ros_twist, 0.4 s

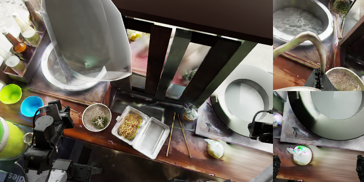R 269 -475 308, 45 0 -89, 0 -100 0, 94. L 255 315 244, 86 2 -51, 18 -95 26, 3. Camera 53 -15 1065, 37 5 -93, 14 -99 0

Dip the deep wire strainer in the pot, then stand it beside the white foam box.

right_twist: {linear: {x: 0.000, y: 0.000, z: 0.000}, angular: {x: 0.00, y: 0.00, z: 0.00}}
right_gripper: {position: 0.094}
left_twist: {linear: {x: -0.003, y: -0.003, z: 0.005}, angular: {x: -0.01, y: -0.02, z: -0.01}}
left_gripper: {position: 0.000}
